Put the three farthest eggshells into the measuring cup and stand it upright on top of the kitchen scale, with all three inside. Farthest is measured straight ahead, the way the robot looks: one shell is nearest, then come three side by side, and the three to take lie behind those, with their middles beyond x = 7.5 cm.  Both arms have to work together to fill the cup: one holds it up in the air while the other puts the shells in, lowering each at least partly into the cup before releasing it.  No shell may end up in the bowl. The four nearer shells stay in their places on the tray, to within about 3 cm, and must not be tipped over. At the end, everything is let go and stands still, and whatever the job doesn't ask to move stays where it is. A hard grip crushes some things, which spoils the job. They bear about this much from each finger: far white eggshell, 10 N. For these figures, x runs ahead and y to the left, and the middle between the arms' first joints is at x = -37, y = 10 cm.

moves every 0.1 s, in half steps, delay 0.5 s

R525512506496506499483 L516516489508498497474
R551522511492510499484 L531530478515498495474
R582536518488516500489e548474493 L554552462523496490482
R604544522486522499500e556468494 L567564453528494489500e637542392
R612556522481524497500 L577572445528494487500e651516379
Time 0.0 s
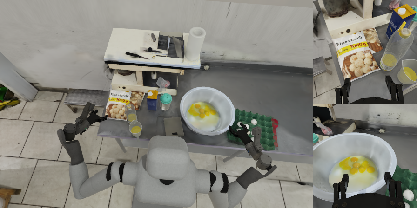C561 R630752359473526593596500528072e597770248 L416755378540558571589496454072e407758265

R614554524482524499500 L580578439522494488500
R614552526482524499500 L583574440518494489500
R617550528482524499500 L583570442519494491500
R608554533478522500500 L581566443515494491500e593430420
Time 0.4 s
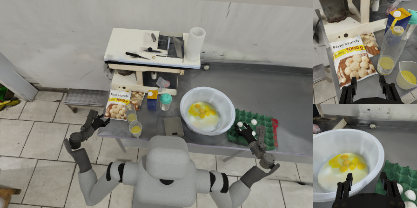C561 R643757362482532593598501519057e603768249 L423761373540545579589499455047e423766256

R601560539476522502500 L581566441510494490500e551414420
R584564550472522503500 L584568436505494493500
R575568556468522504500 L584568436501494496500
R558564561467518506500 L583560440499496496500e491426453
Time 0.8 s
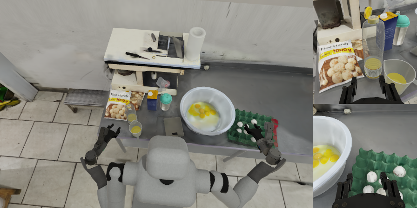C561 R666769366499545589600501501056e613763254 L439775362539527588591501459046e452765235

R550564562467516506500 L579558441497496496500e487438464
R536548554472512505500 L564544452497498496500
R524532542481510506500 L549532465
R514512524491506504500 L521516484e489486494
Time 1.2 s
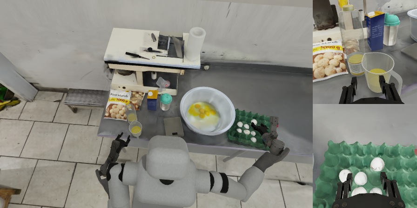C561 R684781373511559580599501486056e621758265 L452786353536518592593502463046e464752223

R504500511 L507508495e483492495
L504502497
hold
hold
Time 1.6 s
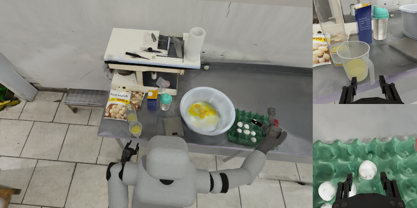C561 R695796384517577561597500474056e628748285 L468796342533517593594501466046e464740215

hold
hold
R504520499 L505512515500498500500
R506540501 L510522531
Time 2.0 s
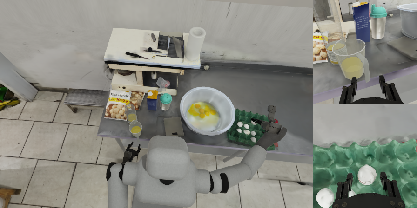C561 R696796387517579559596500472056e628745291 L469798340533517593594500466046e463739215

R502550502 L516520544e463542519
R501548504 L517516550e449542521
R498538502 L521510539
R498528502 L514504532
R498514502 L507502519500500500460e455512510
R498506502 L503500508500500500460e440502507
R500500502 L508500499500504500466
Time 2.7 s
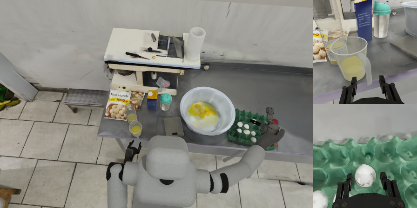C561 R697804387517579559596500472056e627745293 L471802346531518593595500468046e460744218

L504500499500502500486
L500500500500500500486
L500500500500500500486
hold
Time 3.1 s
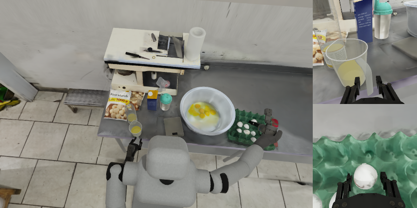C561 R697808387517579559596500472056e627745295 L472803352531517593595500468034e454749220

R500500500502500498495
R500502500502500498495
R498502500500500500495
R498502498500500500495
R498502498500500500495
R500502498500500500495
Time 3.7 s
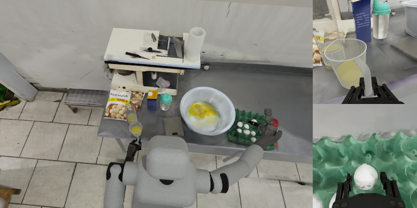C561 R697808387517579559596500472056e627745295 L473803352532517593594500467015e449749221

R500502498500500500495
R500502498498500500495
R500502498498500500495
R500502498500500500508
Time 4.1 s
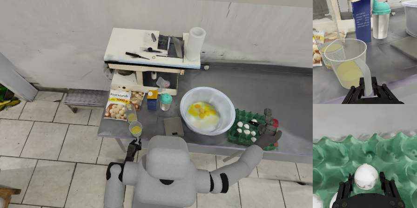C561 R697808387517579559596500472049e626746295 L473803352532517593594500467015e449749221

hold
hold
hold
hold
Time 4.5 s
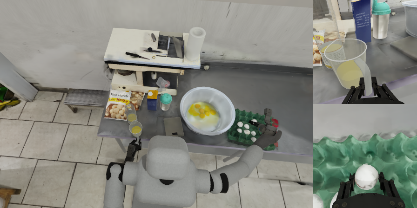C561 R697808387517579559596500472046e626746294 L473803352532517593594500467015e449749221

R500482500 L511478494500502500490
R500462500 L522454488500506500490
R499430494506496499500 L551440511502526500490e431496512
R498406490513492496500 L572444536502544500490e401532546
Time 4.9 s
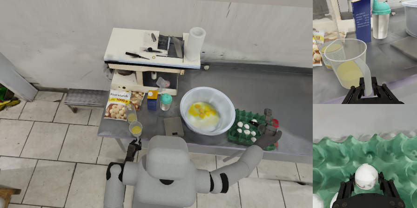C561 R697808387517578560596500472045e627746294 L473803352532517593594500467015e449748221

R491396473517488495508 L584434550504554499490
R479394463519484494500 L583424554506554499490
R469398455517482495500 L587408551508552501490
R457404453513482496500 L590400547508550501490
R451406454509482496508 L594388538506548499490
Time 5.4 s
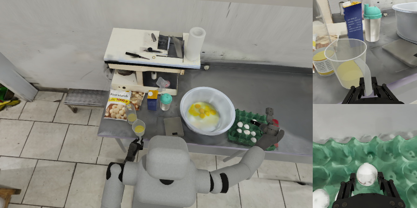C561 R696800385516578560596501474045e628746289 L480797352543519588590499456015e442748222

R447408455509480496500 L594386534506546499490
R445408455509480496500 L604390526510544500490
R445408453510482498500 L611404520513542502490
R441408454510482498500 L622428502515536503490
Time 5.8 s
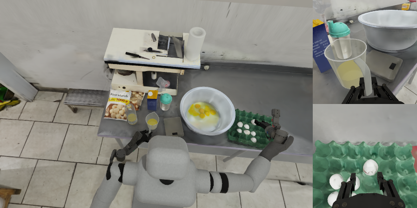C561 R690782378510571570599501484043e630748274 L498784360573519565567498426015e427760241

R441410454509482496500e501474441 L631444493517530505490
R435418455510482498500e499472439 L638468477519524507490
R432424451508482497500 L637480471522520508490
R422432451508480499500 L637492461524518510490
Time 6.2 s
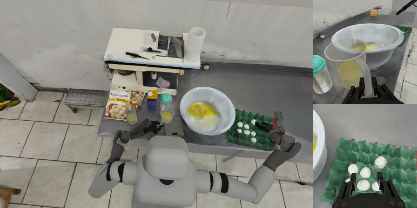C561 R679765368501566575600502497042e630746261 L518765365590519539540500408015e423771270

R418436450510480498500 L635492461528516509490e580508561
R414446451512482500500e474498444 L635494459530514511490e584502558
R408454452512484500500e469498439 L633494460531512513490
R408468450510484498500 L631498460535510516490
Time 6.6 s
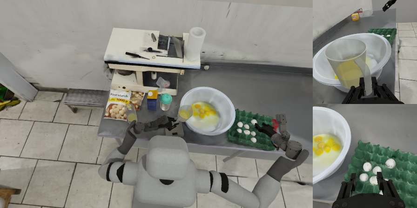C561 R667749358491562578600502510042e629743250 L544757364595521524521513403015e431775294

R402470453510482500500 L629500460539510515490
R407486468510486500500 L623500459539510515490
R413504481508490499500e455510455 L615500463537508516490
R434516494504494499500e466496459 L588498470528506511490
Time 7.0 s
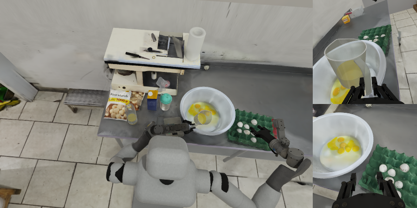C561 R652738350481556580598502521042e626743241 L567757358595524520512531406015e444776305

R457524500 L563498478522504508490e545466537
R474512503 L531498492511502504490e521478527
R486498502 L511494496506502501490
R494492503 L502494500
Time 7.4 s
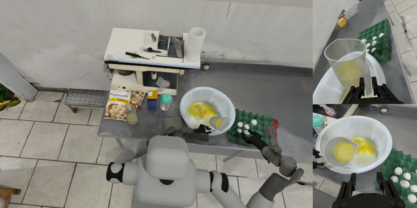C561 R632735340472551582595501531042e616747232 L595759351592531523500558418015e462772317

R494492503 L502494500
R494492503 L502492500
R494492503 L502492500
R494494501 L502494500
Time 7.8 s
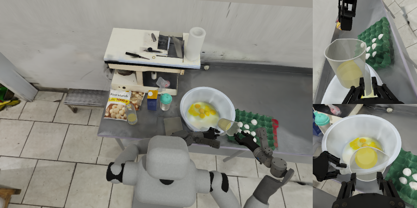C561 R625739340472551581595501532042e612747227 L605759347591533524495567426015e471767323

R498496500 L502496500
hold
hold
hold
hold
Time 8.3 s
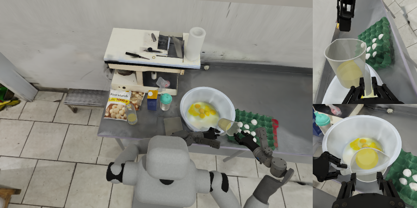C561 R625738340471551581594501533042e612747227 L605759347591533524495568426015e471767323

R523506504502506500514
R548512508504512499514
R582524514506524501510
R602528516509530503500e493500495
R611536520507532503500e500500502
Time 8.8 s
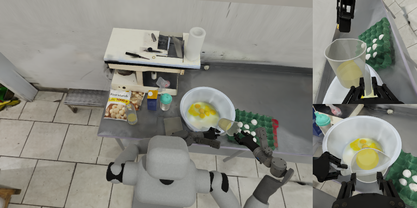C561 R625738340471551581594500533042e612747227 L606759347591533524495568427015e471767323

R614550522503532504500
R605554532503528504500
R600560537500526502500
R591568544496522503500
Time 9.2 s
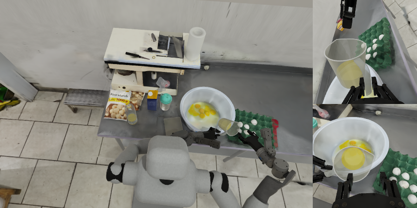C561 R637740342481547586598498522055e611749228 L606759347591533524495568427015e471767323

R584576550492520503500
R573582556490516502500
R565586557488514502500
R561590558487512504500
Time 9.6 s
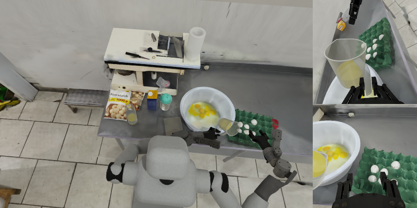C561 R660749348500544590600499500056e612751232 L606759347591533524495568427015e471767323

R560592560486512502500
R558590563482512503500
R554588563479510506500
R546574561469510508500
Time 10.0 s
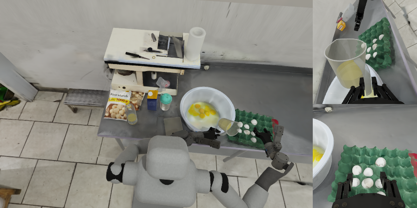C561 R676765358512549587599500486056e618752242 L606759347591533524495568427015e471767323

R537566558459510509500
R525538548467506506500
R517520536474504505500
R507510517487502504500
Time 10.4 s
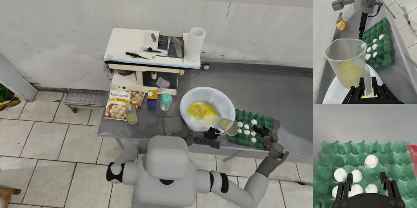C561 R689783370518558579598500478056e625751256 L606759347591533524495568427015e471767323

R503500508
hold
R500504498
hold
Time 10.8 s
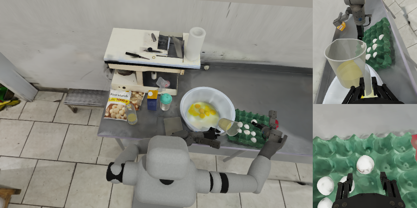C561 R695795380518577562596500472056e632743275 L606759347591533524495568427015e471767323

R500504498
hold
hold
hold
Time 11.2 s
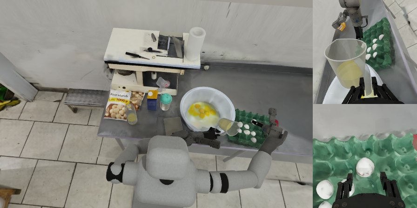C561 R696795381517579559596500472056e633741281 L606759347591533524495568427015e471767323

R502518514
R507534529
R504544532
R502544524
R500538512
R499530506
R500514502502500500495
R498504502502498500495
R500500502500500500495
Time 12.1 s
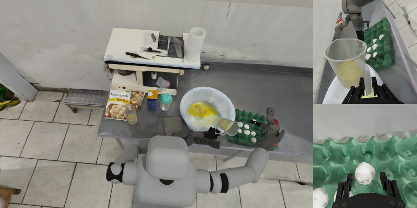C561 R697801385518579558596499472056e632741287 L606759347591533524495568427015e471767323

R500500500500500500495
R500500500500500500495
R500500500500500500495
R500498502500500500495
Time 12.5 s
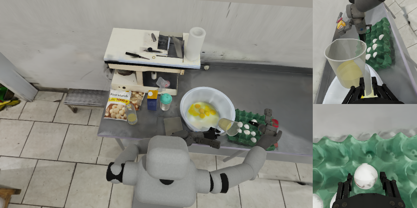C561 R697808386517579559596500472053e630742291 L606759347591533524495568427015e471767323

R500498502500500500495
R500500500
hold
hold
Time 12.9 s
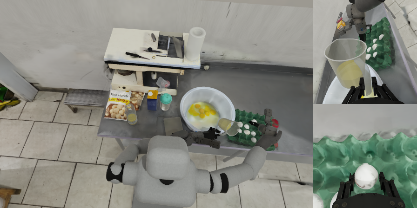C561 R697808386517579559596500472047e630742291 L606759347591533524495568427015e471767323

R500494500500500500508
R500486500
R502470500
R500460500
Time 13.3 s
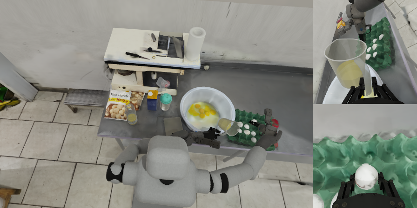C561 R697807387517579559596500472044e630742291 L606759347591533524495568427015e471767323

R500456502
R500456502
R500472502
R500488502
hold
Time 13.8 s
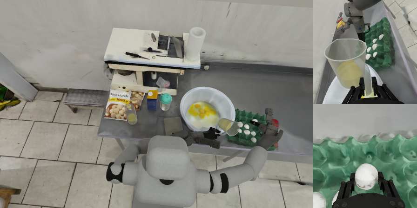C561 R697804386517579558596500472044e631741290 L606759347591533524495568427015e471767323

hold
hold
hold
hold
